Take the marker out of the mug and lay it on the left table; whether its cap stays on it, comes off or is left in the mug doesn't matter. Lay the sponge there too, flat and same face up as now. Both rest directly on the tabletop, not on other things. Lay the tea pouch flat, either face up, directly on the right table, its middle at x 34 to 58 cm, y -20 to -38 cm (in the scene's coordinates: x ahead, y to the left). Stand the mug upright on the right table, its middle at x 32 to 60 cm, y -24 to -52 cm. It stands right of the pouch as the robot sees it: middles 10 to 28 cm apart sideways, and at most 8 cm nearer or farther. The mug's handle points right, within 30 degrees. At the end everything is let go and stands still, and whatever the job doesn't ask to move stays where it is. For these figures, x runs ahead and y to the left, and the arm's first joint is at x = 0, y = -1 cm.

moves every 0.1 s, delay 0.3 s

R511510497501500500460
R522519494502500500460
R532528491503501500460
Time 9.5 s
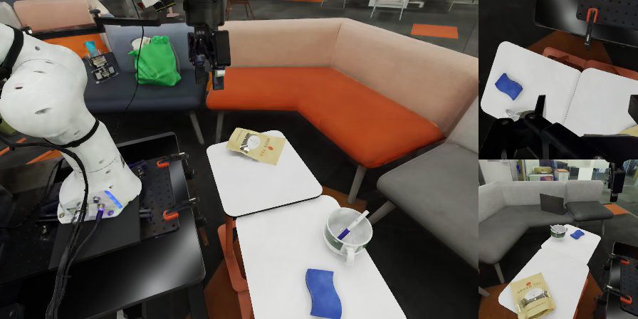C543 R482564370495595469449524582087e374478353

R539534487503501500460
R542536485502500500463
R533527487501499501472
R533526488501499501481
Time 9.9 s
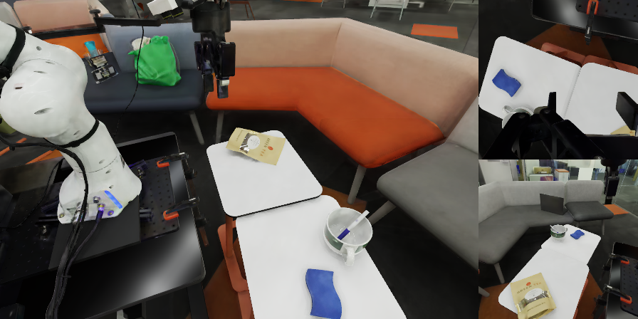C543 R488569370496596473450522584058e378477354

R536525488501499500490
R542526486502499500500
R534520487
R536522487501499501500
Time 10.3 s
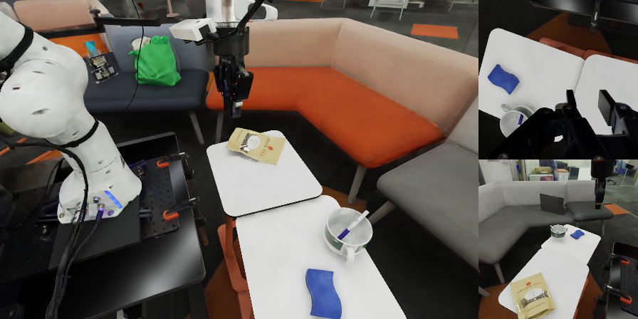C543 R496578368496597476451520585030e388474356

R539524487501499500500
R543528486502499500500
R535522487
R536524487
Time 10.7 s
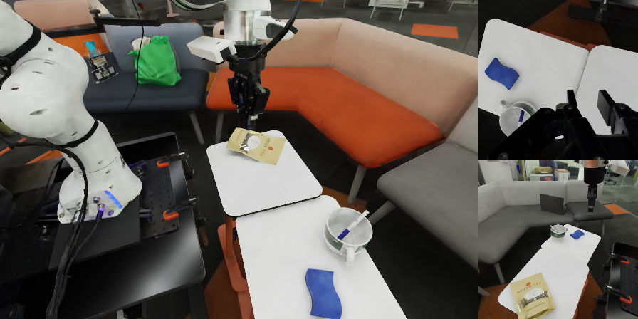C543 R504585365496598478452517586030e399472358

R539526488502499500500
R543529488
R535523490
R536526490503499501500
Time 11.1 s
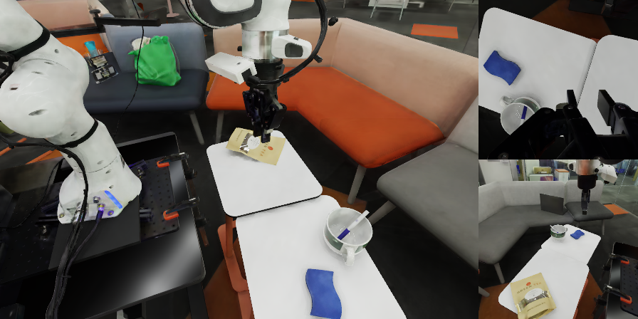C543 R514593362497598480452516586030e411472360

R538527491504500500500
R542530490505500500500
R534524491503500500500
R536526490503499500500
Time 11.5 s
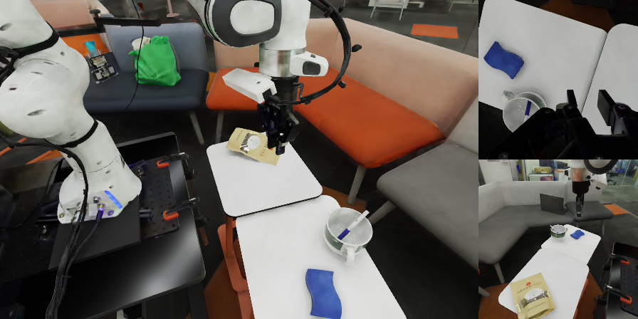C543 R522600359497598482452514587030e422473362

R539528491503499500500
R543531490504499500500
R535525491503500500500
R537527490503500500500
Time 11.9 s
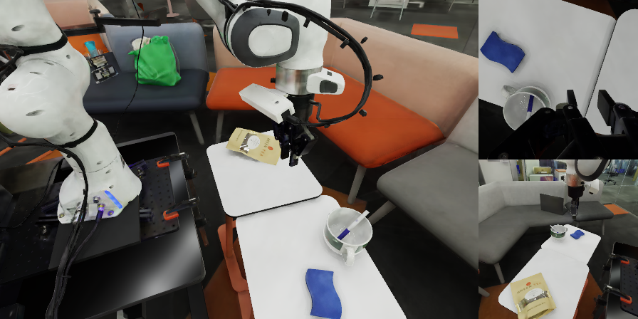C543 R530608357498599485453512587030e433476364

R539528490504500500500
R544531489504499499500
R536525491503499499500
R537528491503499499500
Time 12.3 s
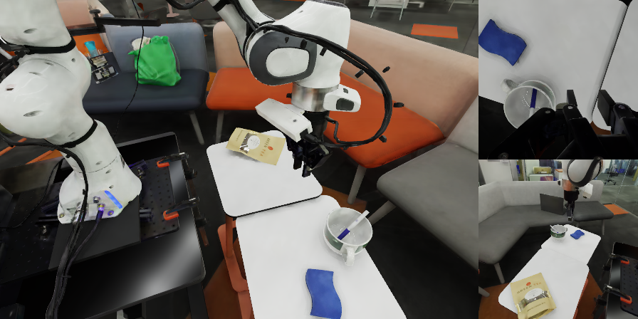C543 R537614355497599488454510588030e442480364

R539529493504499499500
R544532493505499499500
R536525494504499499500
R538528493504499499500
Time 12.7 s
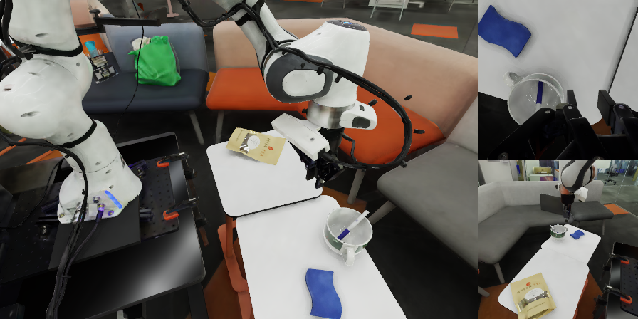C543 R545621352498599490454508588030e452486365

R540529493504500499500
R544532492505500499500
R537526494504499499500
R537528493504499499500
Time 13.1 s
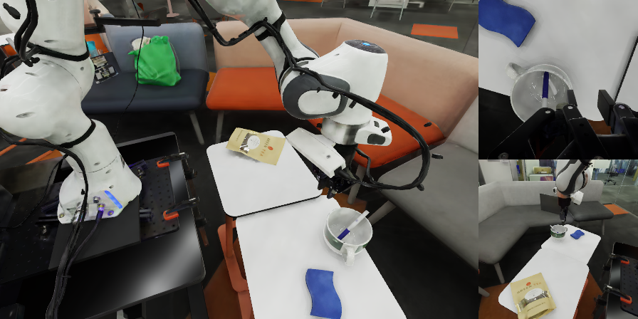C543 R553629350498600493454506589030e460492364

R536527494504499499500
R536525495504499499500
R534523495504499499500
R528519496504499499500
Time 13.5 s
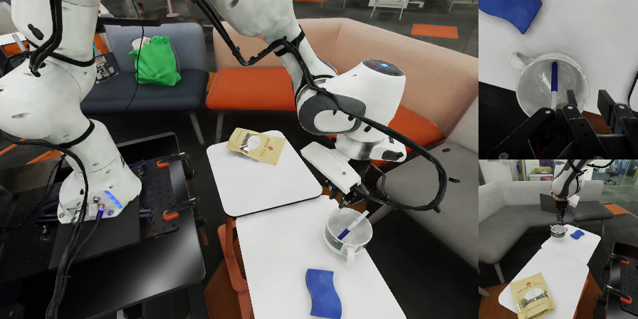C543 R563637347499600495455504589030e469501362

R524516498504500500500
R521513498503500500500
R519510499503499500500
R516509500503499501500
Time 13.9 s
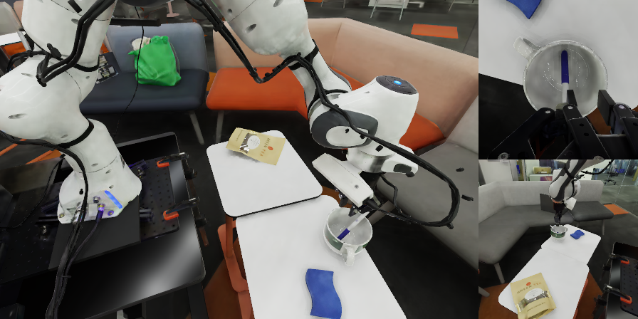C543 R568642345500600497455503589030e473507360

R515508500503499501500
R514508500503499501500
R514508499503499501500
R512507500503499501500
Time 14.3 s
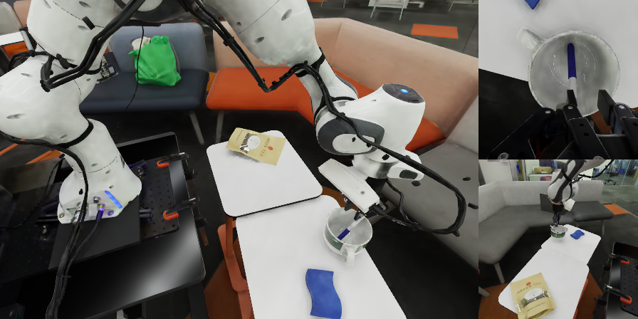C543 R572644345500600497455503589030e475511359

R509505500503499501500
R507503501503499501500
R506502501503499501500
R505501502503499501500
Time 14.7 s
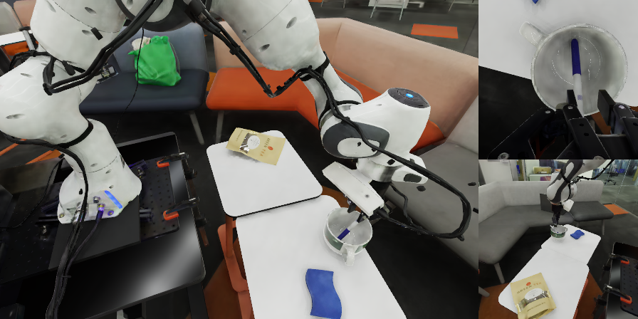C543 R574646344500600498455502590030e477513359

R505501502503499501500
R504501501
R503501500
hold
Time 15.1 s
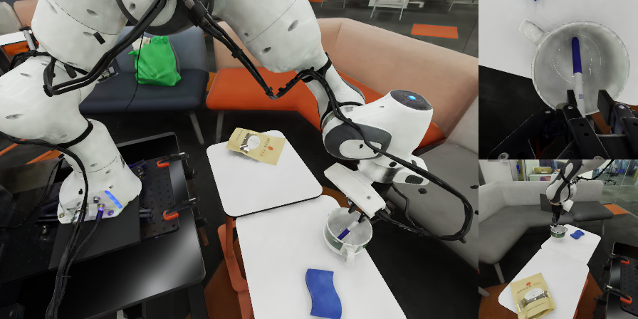C543 R574646344500600499455501589030e477514358

hold
hold
hold
hold
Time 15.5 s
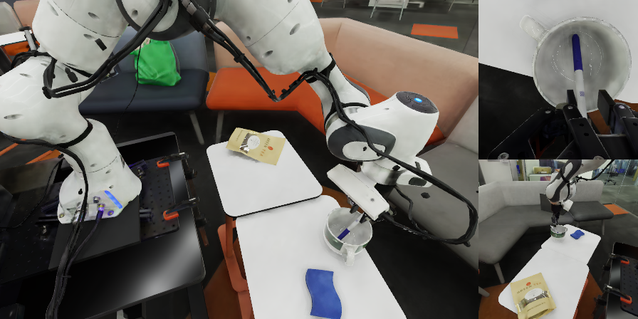C543 R575647344499600500455499589030e478515358

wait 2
R498514499500497500500
R497528499500495500500
R498537499500495499500
R501540499499497498500
R505533498
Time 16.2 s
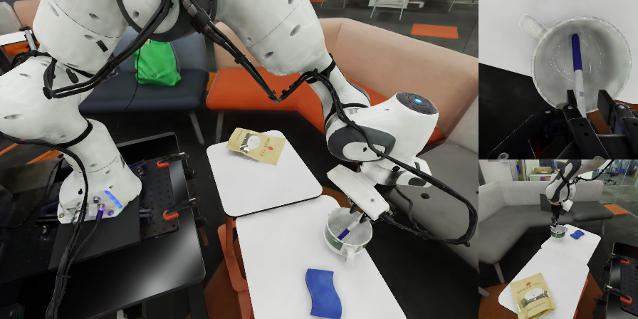C543 R575648344498600501453499588030e479517358

R507524498
R508513499499499497470
R508505498499499497470
R507501498500499498473
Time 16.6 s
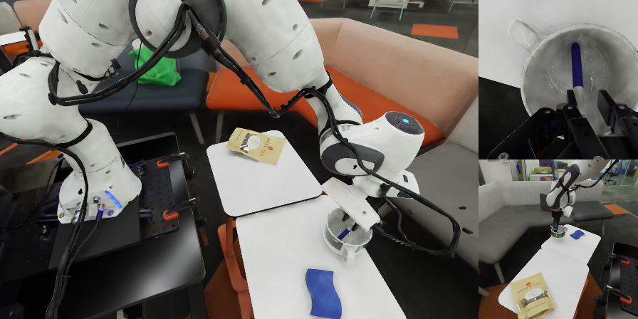C543 R573659345498600501451498587030e481521357

R507500498500499498483
R505501498500500498491
R504502499499500498491
R502502499499500499491
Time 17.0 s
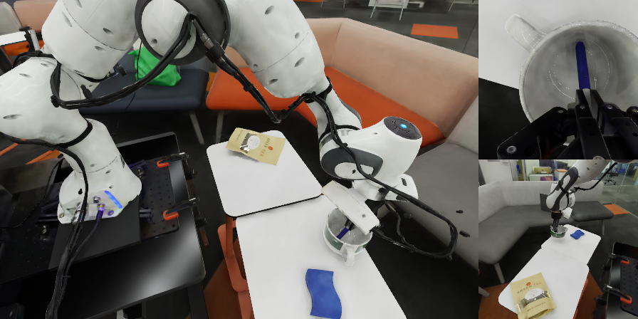C543 R574660344498600501451498587010e482523357

R501502500
hold
hold
hold
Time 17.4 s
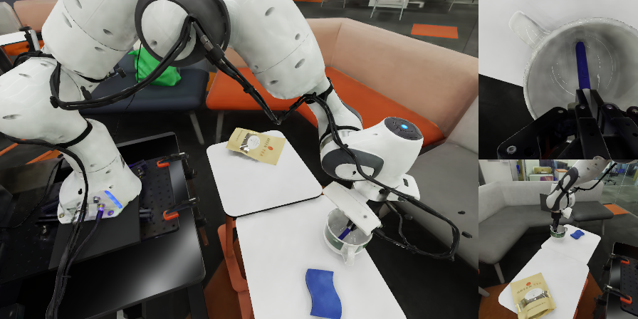C543 R575660344499600501451499587010e482523357

R500498500
R500495500
R500487500
R500479500
R500466500
R498455501
R494439501
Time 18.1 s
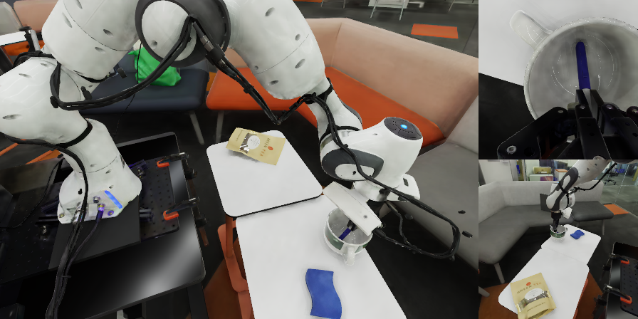C543 R576659344500600500450500587010e481522357

R489427501
R485427501500501503491
R482433501500501503491
R479454501500501504491
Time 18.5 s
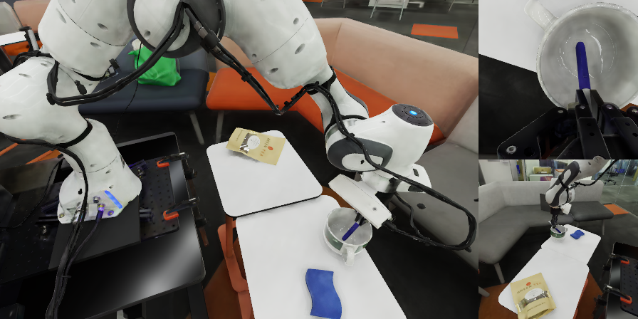C543 R579648344503600500450501587010e479518357

R478473500499501504491
R478487500499501504491
R480494500499501504491
R482494500499501504491
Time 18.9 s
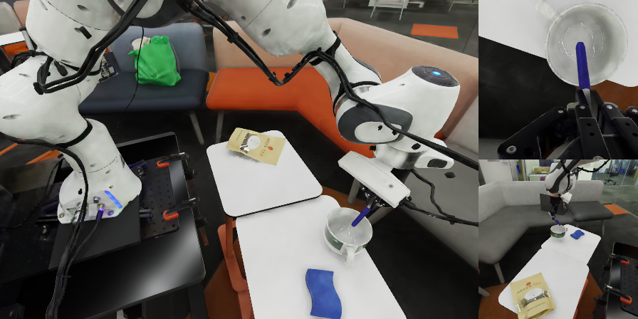C543 R580633344503600501450501586010e475510357

R484492500499502503491
R486491500500502503491
R490491500
R493494499
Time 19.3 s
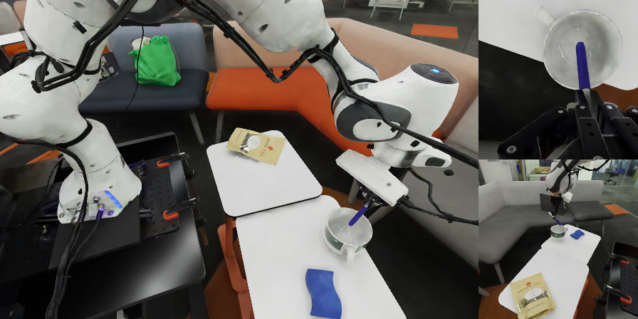C543 R577634344501600501449500586010e474508357

R497497499
hold
R501503500
R502503500
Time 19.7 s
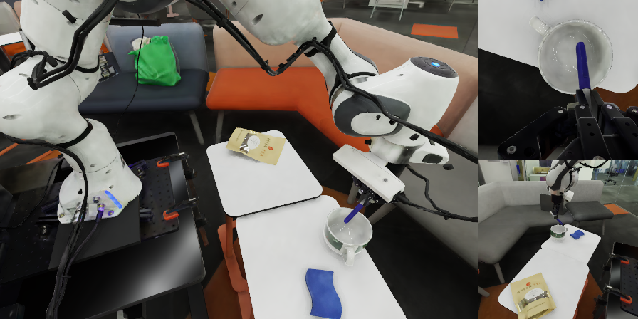C543 R574631344499600501451499587010e472506357

R503503500
R504502500
R504502499
R504502499
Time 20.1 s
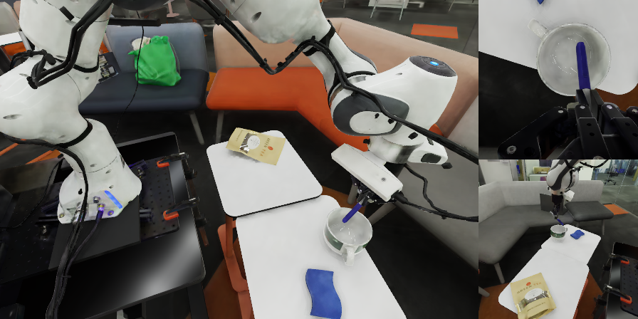C543 R574631345499600500451499587010e472505359

R504502500
R504502500
R493500507499499500491
R482497515498498500491
R470501522494493504491
R460503527491489506491
R465501522492490505491
R462502522492491506491
R460503520492491506491
R456505520491490507491
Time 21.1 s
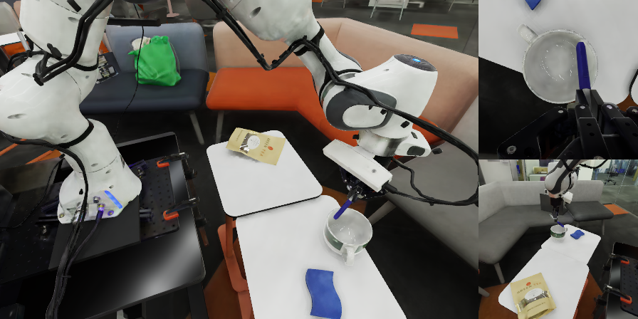C543 R567634352494600492443502582010e471504363

R452507523491490508491
R451507525491490508491
R450507525492490508491
R462502516494493505491
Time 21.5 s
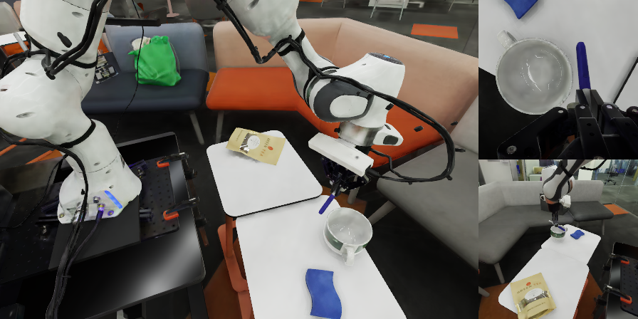C543 R557638359488598482434505575010e469502369

R462502515494493505491
R461503515494492506491
R456505519493491507491
R464503516494493505491
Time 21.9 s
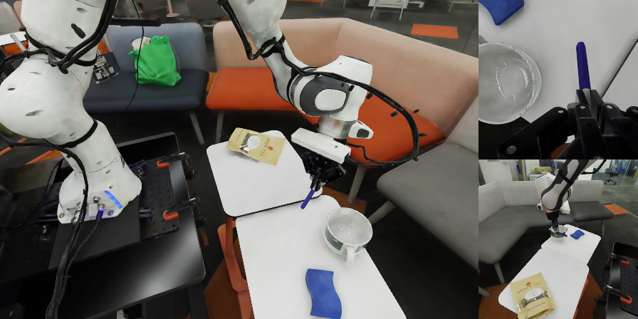C543 R547642366484595474427506569010e468501375

R463503518494493505491
R461504518493493506491
R457506520492491507491
R466504515494493505491
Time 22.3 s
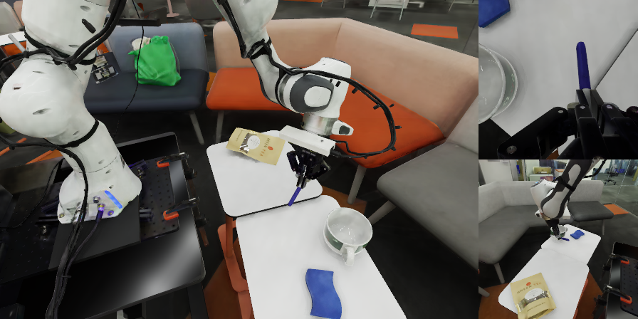C543 R538645373481592466422506562010e467501379

R465506517494493505491
R464509517493492506491
R459512520492491507491
R467510516494493506491
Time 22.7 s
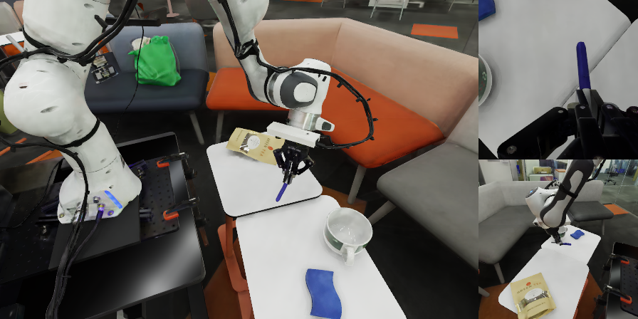C543 R530647378479589459417506556010e465501384

R466513519493492507491
R466515519492490508491
R468514517492490508491
R466520520493491507491
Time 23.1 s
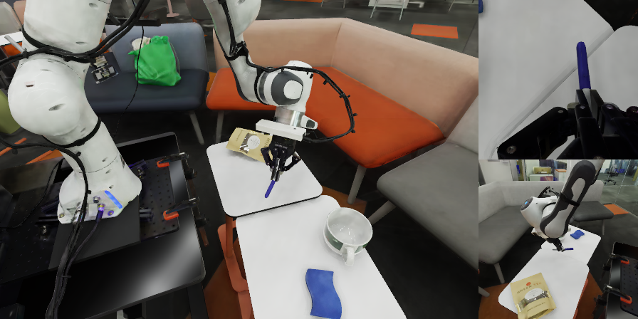C543 R520651384478584450412505547010e464503390

R468523520494493506491
R471524518495494505491
R479518512496496504491
R488519507497498503491
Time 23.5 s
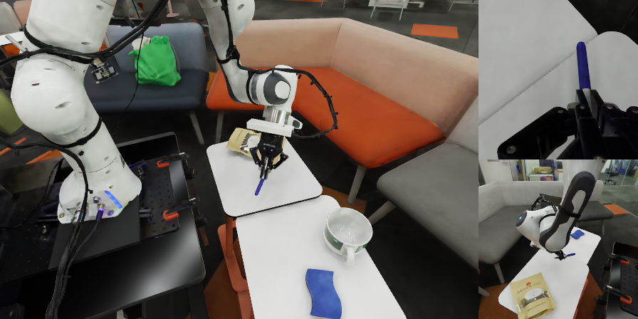C543 R511656390477579443408502539010e464506396

R495518503498499502491
R498519501498499502491
R498518501
R497517502
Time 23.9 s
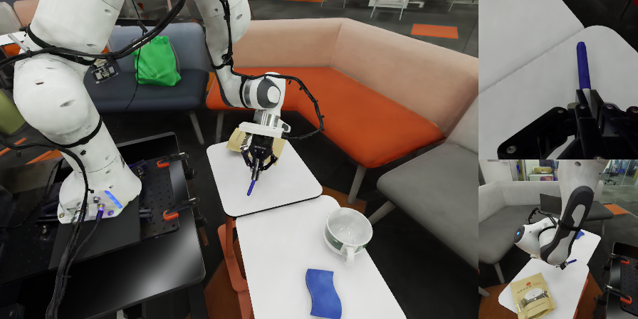C543 R507662392478576439407501536010e465511400

R497515503
R498513504
R498513504
R498513505
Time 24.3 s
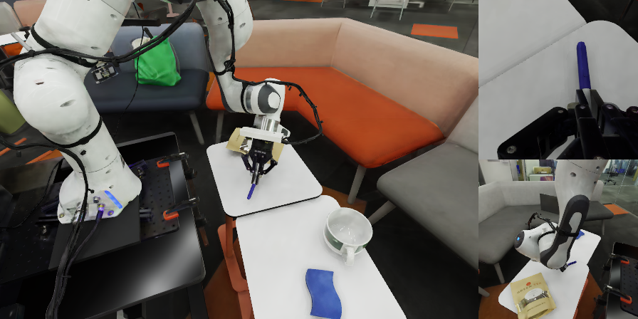C543 R507666392477575438407501536010e467514401

R498511505
R498509505501499501521
R498507505501499501521
R497505505501499501520
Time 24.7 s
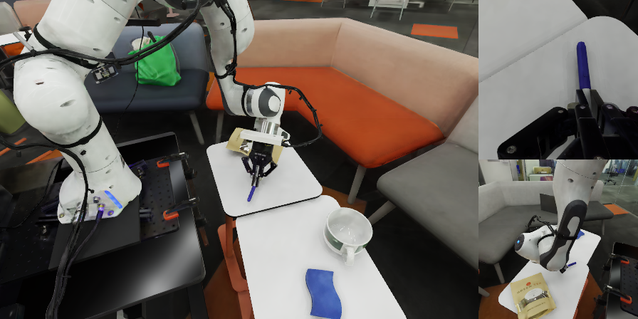C543 R507668392477575438407501536010e468516402

R497504505501499501511
R497503505
R497503504
R498502502
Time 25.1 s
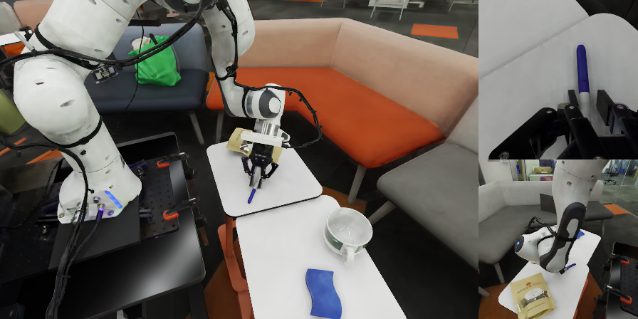C543 R507669392477575438406501535031e468517402

hold
hold
hold
hold
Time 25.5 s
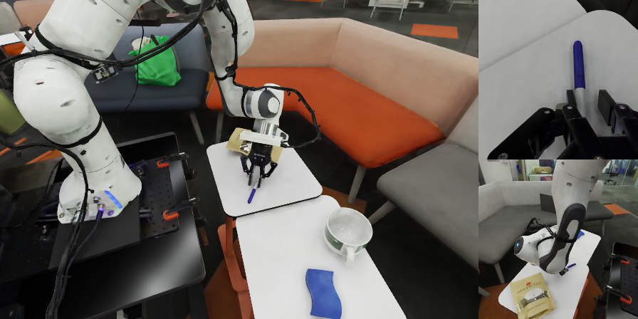C543 R507670393477575438406500534031e468518402

hold
hold
hold
hold
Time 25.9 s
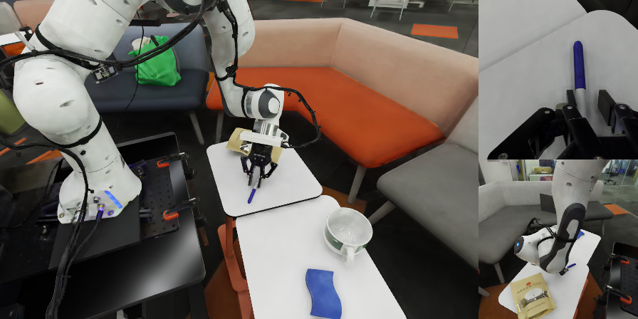C543 R507670393477575438406500535031e468517402

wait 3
R500482500501500499500
R500465500502500499500
R506453486505499499540
R510443470507498499540
R511454456510496500540
R512468449513494499540
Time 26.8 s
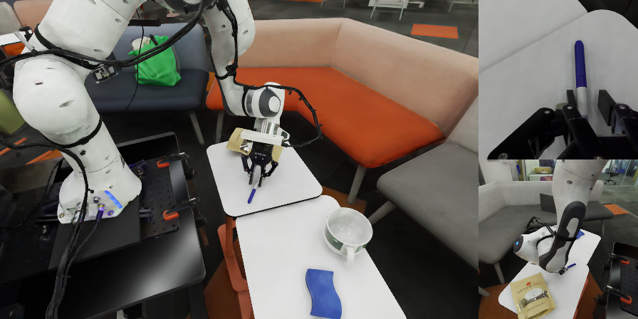C543 R509666394478576439406501535033e468514400

R510483448515493499538
R503491461512494500529
R502495464511495500521
R505497466510494500512
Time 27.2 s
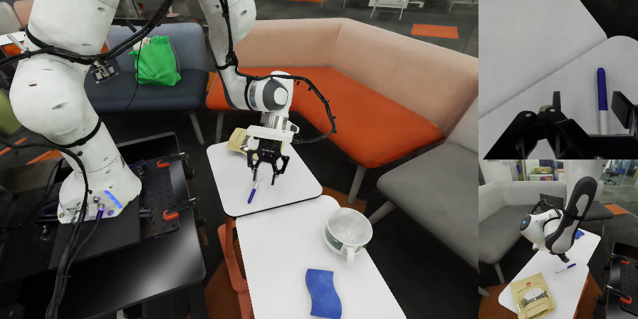C543 R516657379482583447405500531072e466504390

R510498462511494499500
R508496468509495499500
R509496465509495499500
R510496464509494499500
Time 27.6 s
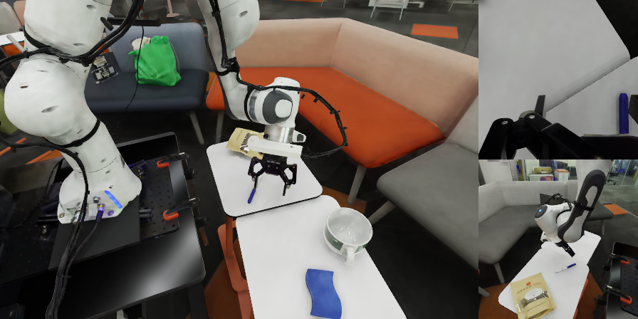C543 R520658369485588454404498528088e467502381

R513497460510494499500
R509497467508495499500
R510498465509495499500
R511499465509494498500
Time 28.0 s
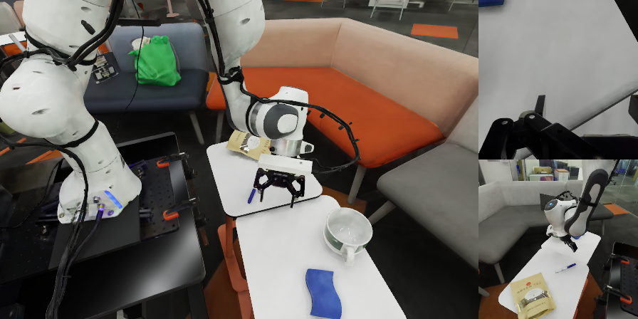C543 R524659358488591461403497525088e468502374

R514501462510493498500
R510501470509495499500
R512503469509495499500
R515504469510495499500
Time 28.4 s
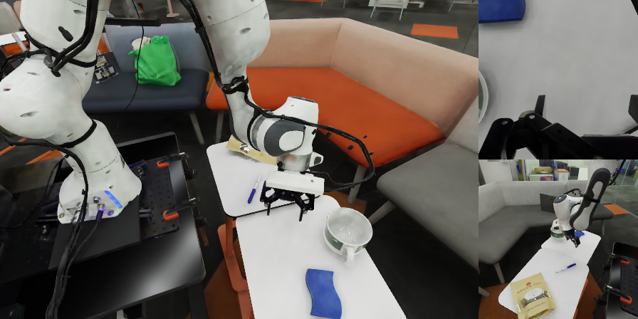C543 R528659348491594467402498521088e469502366

R520506466511495498500
R517507472509496499500
R518508470510496498500
R520509470510495498500
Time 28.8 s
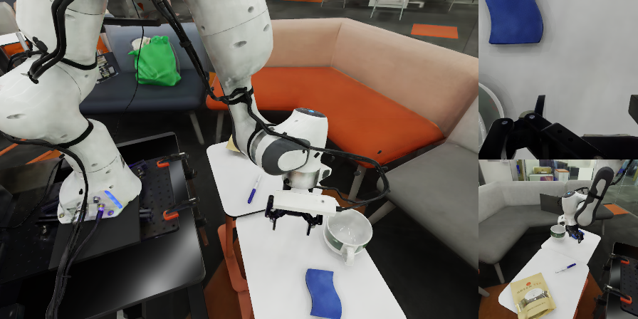C543 R532660335493597475401497517088e470503355

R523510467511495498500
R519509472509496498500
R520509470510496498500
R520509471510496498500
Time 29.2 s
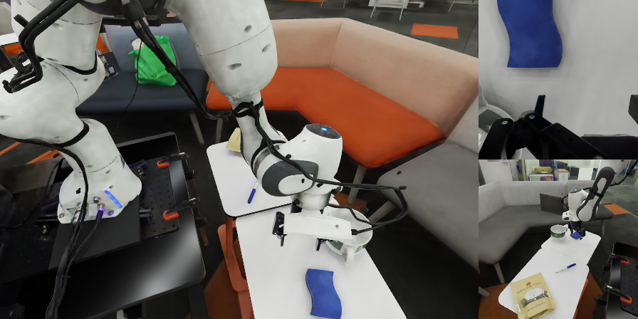C543 R536661326495598482401498514088e470505346

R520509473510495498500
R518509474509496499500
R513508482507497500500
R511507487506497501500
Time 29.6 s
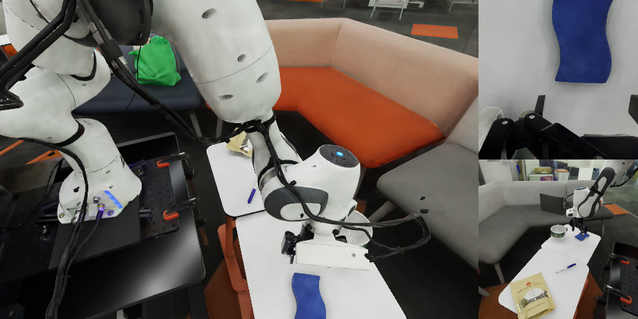C543 R541663314499600490401500510088e469510335

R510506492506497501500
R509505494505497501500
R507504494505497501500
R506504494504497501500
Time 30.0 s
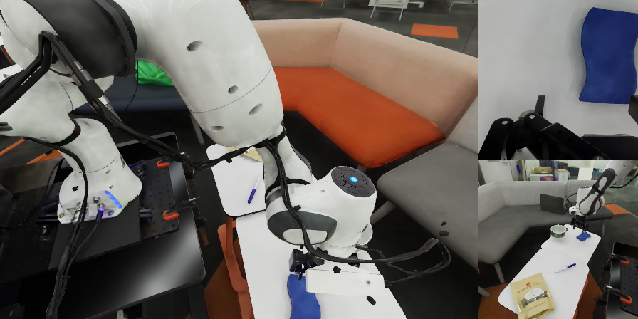C543 R544664308500600494400500509088e468513328

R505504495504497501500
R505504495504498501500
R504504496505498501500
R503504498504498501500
